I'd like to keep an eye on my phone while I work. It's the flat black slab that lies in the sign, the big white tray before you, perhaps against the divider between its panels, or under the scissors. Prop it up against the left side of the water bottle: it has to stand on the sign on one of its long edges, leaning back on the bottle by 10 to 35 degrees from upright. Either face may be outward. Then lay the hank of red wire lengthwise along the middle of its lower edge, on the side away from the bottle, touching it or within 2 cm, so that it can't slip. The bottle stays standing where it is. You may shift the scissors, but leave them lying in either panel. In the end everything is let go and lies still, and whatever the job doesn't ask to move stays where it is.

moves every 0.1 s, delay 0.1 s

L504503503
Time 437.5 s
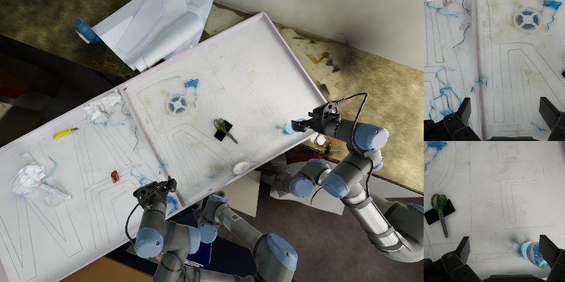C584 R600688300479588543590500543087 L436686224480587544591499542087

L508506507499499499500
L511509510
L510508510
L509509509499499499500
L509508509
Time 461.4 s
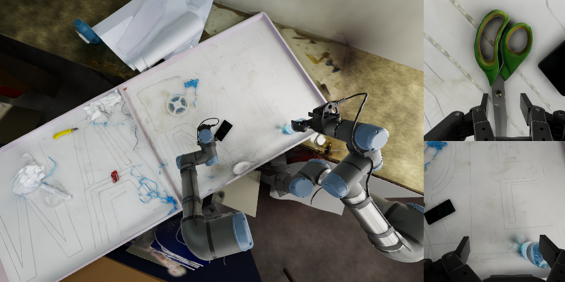C584 R600688300479588543590500543087 L488779279501600499598499520045

L513499511500511500510
L513500510500511500500
L509500508500508500500
L510500508500508500507
L511500509500508500507
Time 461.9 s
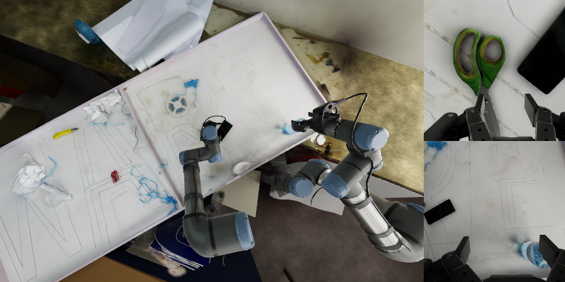C584 R600688300479588543590500543087 L493779283501600499600499505055

L514500511500511500506
L513500511500511500500
L509499507500508500500
L509499507500507500507
L511500508500508500507
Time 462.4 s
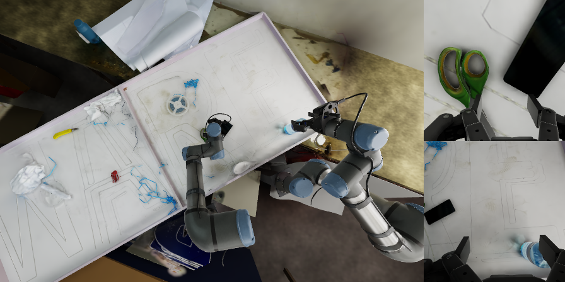C584 R600688300479588543590500543087 L498779286501600499600499492062

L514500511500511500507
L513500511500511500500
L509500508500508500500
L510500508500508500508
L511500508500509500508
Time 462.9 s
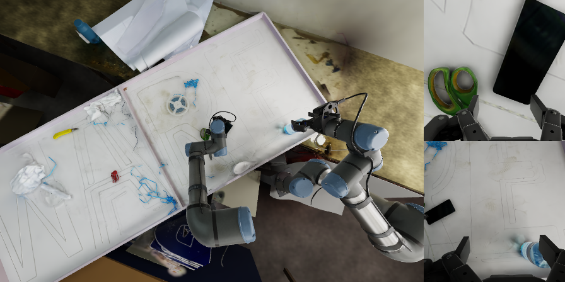C584 R600688300479588543590500543087 L503779291501600499597499477069

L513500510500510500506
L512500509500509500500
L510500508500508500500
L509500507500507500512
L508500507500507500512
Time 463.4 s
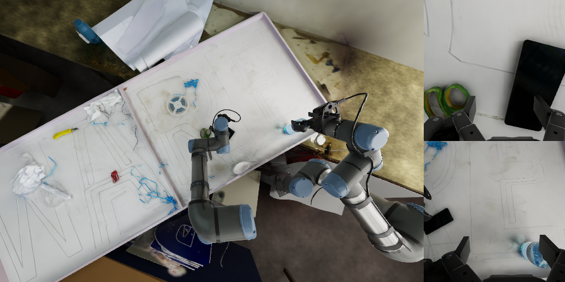C584 R600688300479588543590500543087 L508779295500600499593499463077

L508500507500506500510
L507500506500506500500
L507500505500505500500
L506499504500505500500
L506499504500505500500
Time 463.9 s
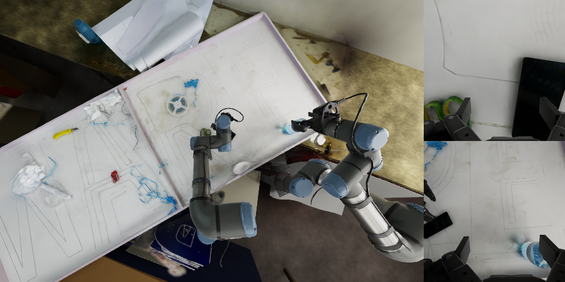C584 R600688300479588543590500543087 L511779297500600499589499455087

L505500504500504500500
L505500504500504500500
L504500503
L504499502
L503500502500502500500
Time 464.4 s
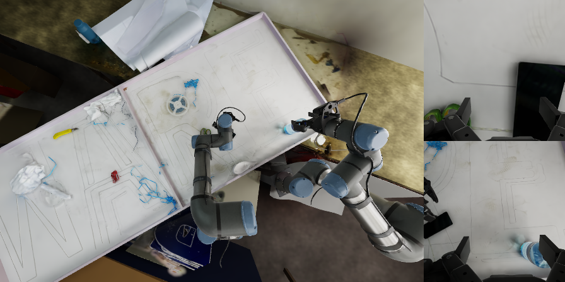C584 R600688300479588543590500543087 L512779298500600499587499451087

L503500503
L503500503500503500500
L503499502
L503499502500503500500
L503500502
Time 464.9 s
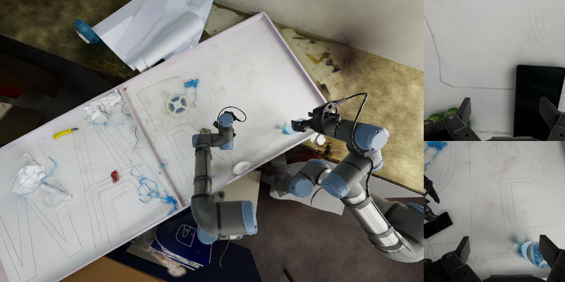C584 R600688300479588543590500543087 L513779299500600499585499448087

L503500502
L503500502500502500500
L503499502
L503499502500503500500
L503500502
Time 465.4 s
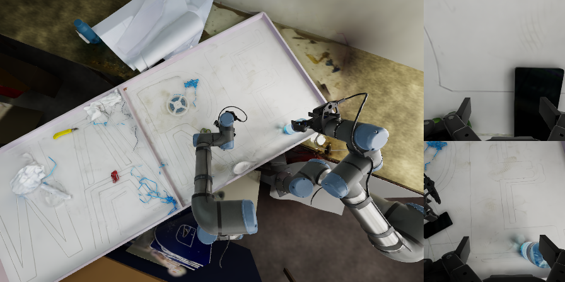C584 R600688300479588543590500543087 L514779300500600499584499445087

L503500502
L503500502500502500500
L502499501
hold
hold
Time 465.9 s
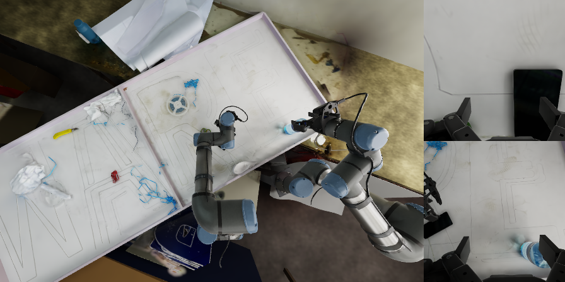C584 R600688300479588543590500543087 L515779301500600499582499443087

hold
L503501495
L505502490
L505503487
L505502487
L505502486501499500500
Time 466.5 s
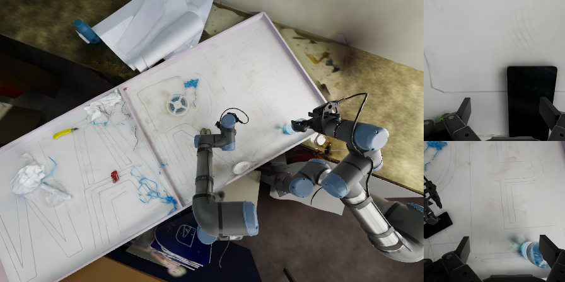C584 R600688300479588543590500543087 L517781297500600499582499443087

L506502485
L506502485
L505503486
L504502489
L504502491
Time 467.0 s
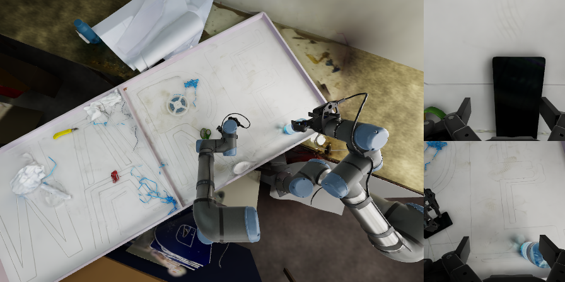C584 R600688300479588543590500543087 L519782290500600500583500444087

L504503492
L504504491
L503504492
L503503492
L502503493500499500500
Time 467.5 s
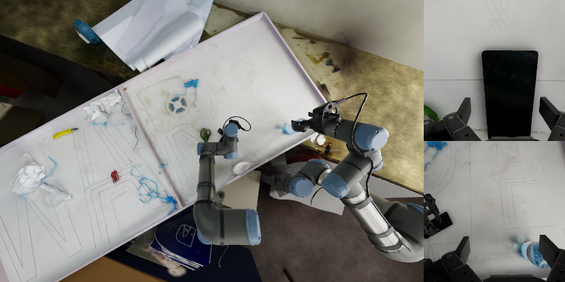C584 R600688300479588543590500543087 L521784287500600500583500444087

L502502494
L502501495
L502502497
L501503499
L500504500
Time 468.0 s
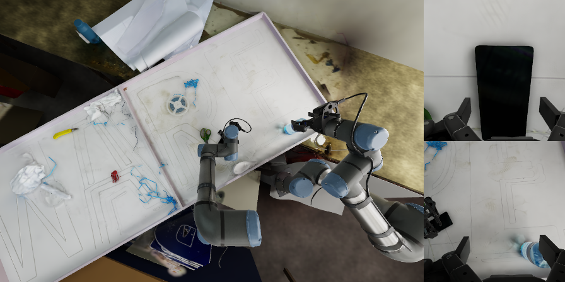C584 R600688300479588543590500543087 L521785285500600500583500445087

L500505499
L500505499
L500505499
L500504499
L500504499
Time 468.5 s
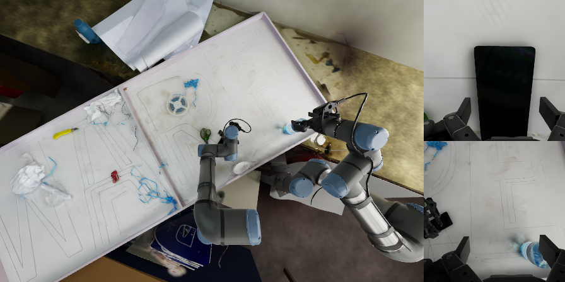C584 R600688300479588543590500543087 L521787285500600500583500445087

L500503500
L500503500
L500503500
L500503500
L500503499
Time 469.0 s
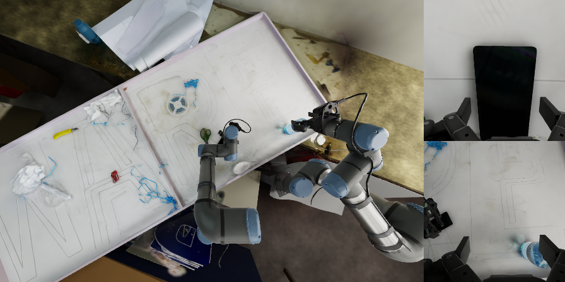C584 R600688300479588543590500543087 L521788285500600500583500445087

L500503499
L500503499
L500504500
L500504500
L500503500
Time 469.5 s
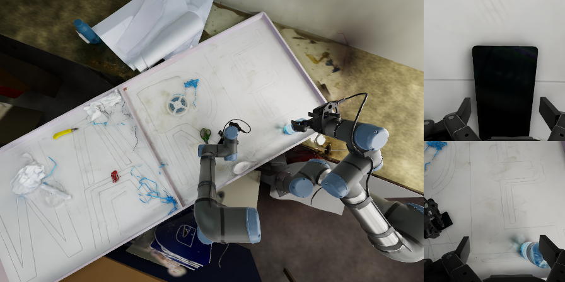C584 R600688300479588543590500543087 L521789285500600500583500445087

hold
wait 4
L500501500
L500501500500500500461
L500501500500500500461
L500500500500500500463
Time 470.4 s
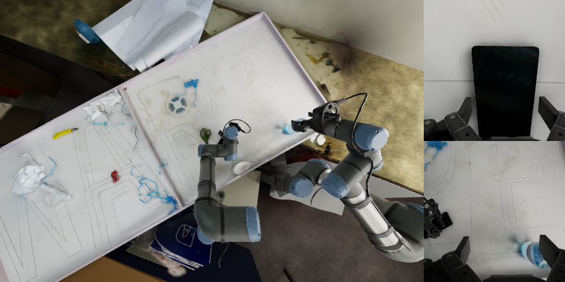C584 R600688300479588543590500543087 L521790285500600500583500445075

L500500500500500500473
L500500500500500500473
L500500500500500500473
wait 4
R497503501497499500500 L500494500
R494506502495498500500 L500488500
R493507502494498500500 L500486500
R493507502494498500500 L502484501501498498490
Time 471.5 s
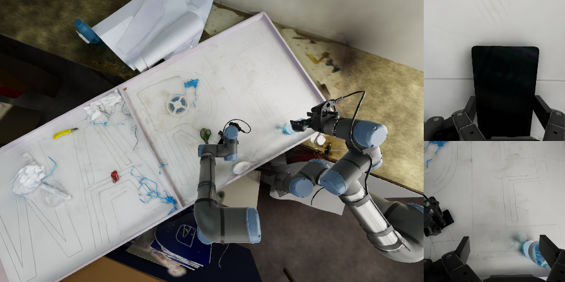C584 R598689300478590539589502545087 L521787284500600499583499445075

R492507502494498500500 L503484501500497497490
R491509503493497500500 L504481502500495496490
R491509502493497501500 L504482502500495496490
R492508502493497501500 L504483502501495496490
R491509502492497500500 L505484502501494495490
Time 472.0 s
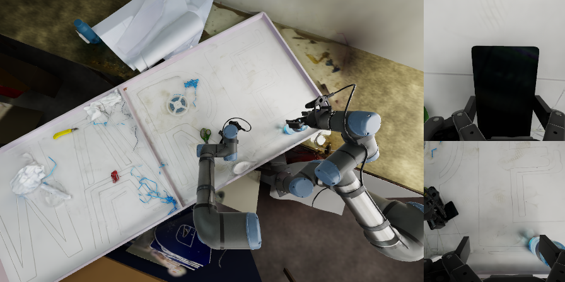C584 R595693301476593529588507548087 L523782284505600499586495449075

R490510503491497500500 L506484502500493494490
R488511503490497500500 L507483502500491492490
R490510503492497501500 L507485502500492493490
R490510503492497500488 L507485502500492493490
R490510503492497500488 L508486501500492493490
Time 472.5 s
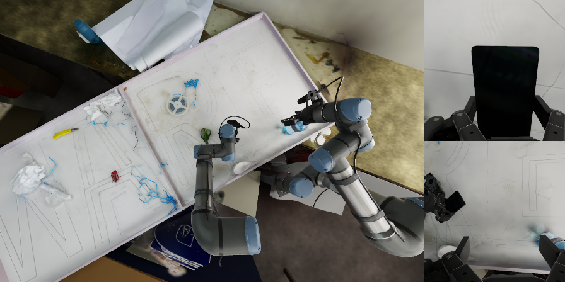C584 R590698302475596514585515551086 L527775285516599500591485460075

R488511503490496500489 L508484502500491493490
R489510503491496501500 L507486501500492494490
R490510503491497501500 L508487501500492493490
R490510503492497500500 L509486502501492493490
R489511503491497500500 L510486502500491492490
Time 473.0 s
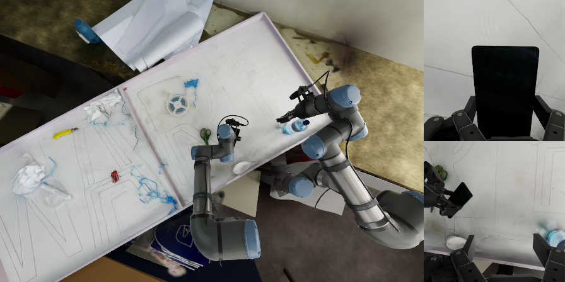C584 R585702304474597499582523552075 L531769285527596503593475473075

R490510503492497500500 L508487501500492494490
R490509503491497501492 L509488501500492493490
R489510503491496501492 L510488501500492493490
R488511503490496501493 L512488502500491492490
R490510503492497500500 L510489502500492493490
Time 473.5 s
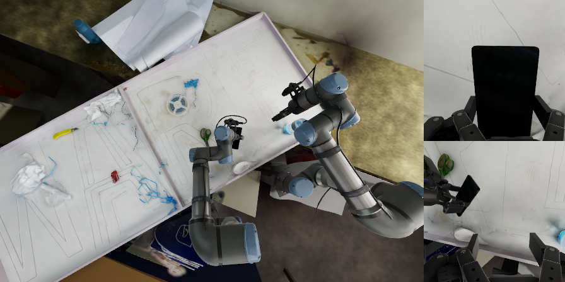C584 R580707305474595486579530553067 L535765286536593506592465483075

R490509503492497500500 L510489502501492493490
R490510503491497500500 L510488502501492493490
R488511503490496500500 L512487502500491493490
R490510503491497500500 L511489502500492494490
R490509503492497501493 L511489502500492493490
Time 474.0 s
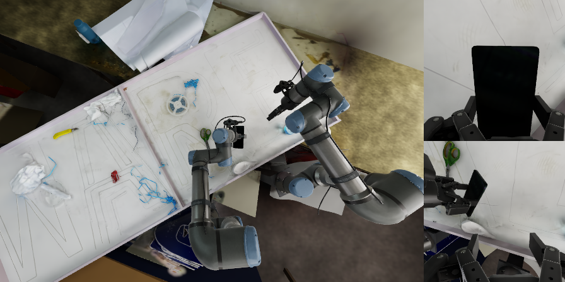C584 R576711306475592471577537552067 L540760286545589511589455495075

R490510503491497501493 L512489501500492493490
R489511503491496501494 L512487502500492492490
R490510503492497500500 L510489502500493493490
R490510503492497500500 L511489502500492493490
R489510503491497500500 L511489502500491493490
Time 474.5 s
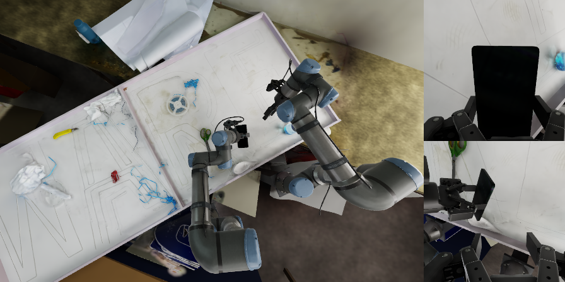C584 R571716307476587458574545551060 L545756287553583517584446506075

R488511504490496501500 L512487502500491493490
R489509503491497501500 L511489501501493493490
R490509503492497500493 L511489501500493494490
R490509503492497500493 L511490501500493493490
R490510503492497500494 L511488502500492494490
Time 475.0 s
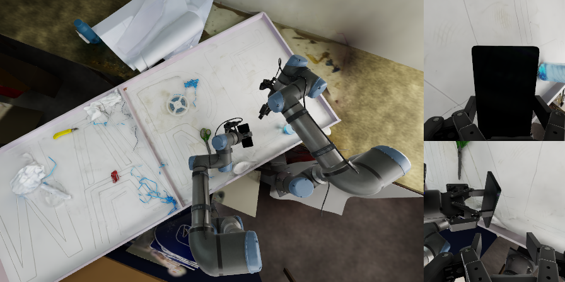C584 R566720309478580444571552547053 L551751288559577524575436518075

R491509503492497501500 L510490501501493494490
R493507502494498500500 L508491501500495496490
R493506502495498500500 L507493501500496495490
R494505501495498500500 L507492501500496496490
R493506501495498501500 L507493501501495496490
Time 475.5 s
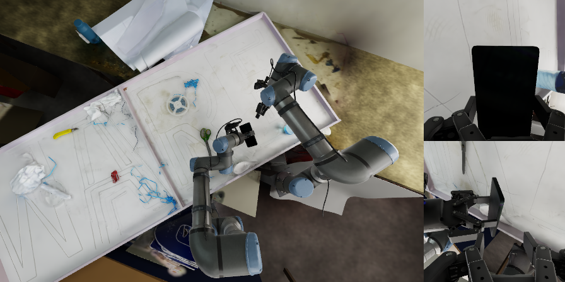C584 R563724310480574435569557544053 L554748288563572530568431524075

R494505502495498501500 L506494501500495497490
R494505502496498500500 L505494501500496496490
R495504502496498500500 L505494501500497497490
R496504501497499500500 L505494500500497497490
R496504501497499500500 L504495501500497498490
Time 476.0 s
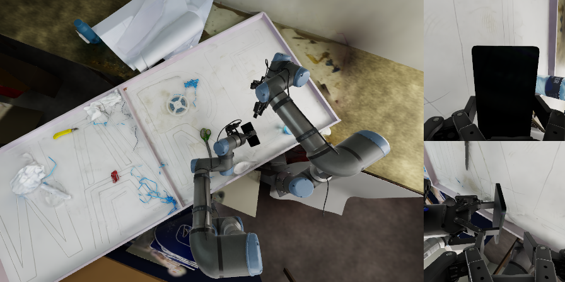C584 R560725310482570431567560543053 L557746288564569533563428528075

R497503501 L503496500500497498490
R497502501498499500500 L503496500
R498502500498499500494 L503497500501499498490
R497503500497499500494 L503496501501499498490
R497503500498499500495 L502496501
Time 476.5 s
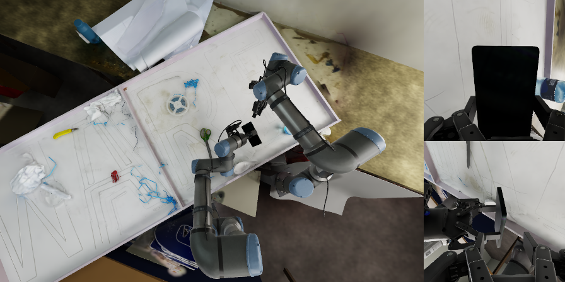C584 R559726311483567428567562541050 L558745288565567535560426529075

R497502501 L501498500500498499490
R498502501499500500500 L502498500
R498502501498500500500 L503497500500498498490
R497502500 L502497501
R498502501498499500500 L502496501500498498490
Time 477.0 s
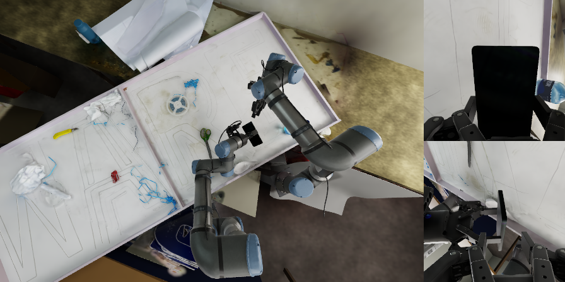C584 R558727311483565426567563540048 L559744288566566537558425531075

R498502501 L502498501
R498503501498499500500 L502497500500498499490
R498502500498499500500 L502498500
R497502500 L502497500500498499490
R497502500498499501500 L502497501
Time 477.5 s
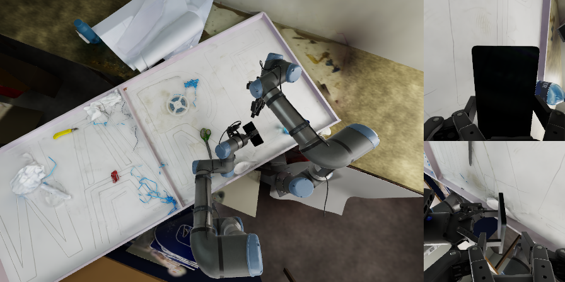C584 R558728311484563424566564539048 L560743289566565538556424533075

R498502500 L501498501
hold
hold
hold
R499504496
R499508492
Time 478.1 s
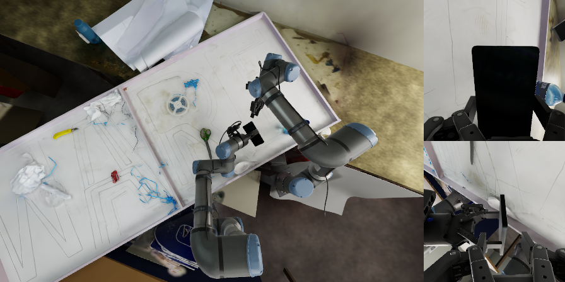C584 R557729311484562423565565539048 L560743289566564539555423533075

R499507492
R498505492501500500493
R498506490501500500492
R497509487500500500493
R498508488
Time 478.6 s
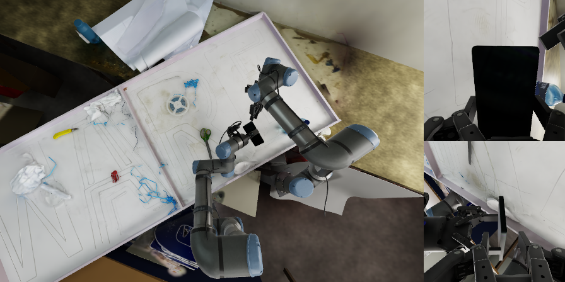C584 R556733307484563424566564539040 L560743289566564539555423533075

R498506491
R498505492501500500495
R498505493501500500495
R498505492
R499504493
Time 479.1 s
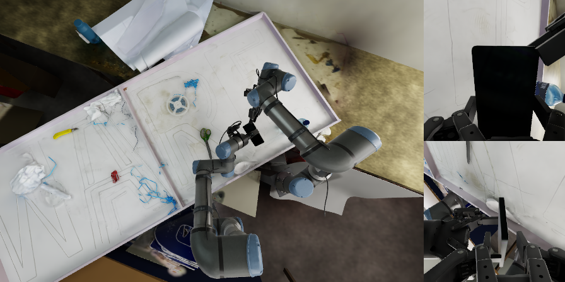C584 R556736303484563424566564539035 L560743289566564539555423533075

R499504493
R499503494
R498503494
R498502495
R499502496
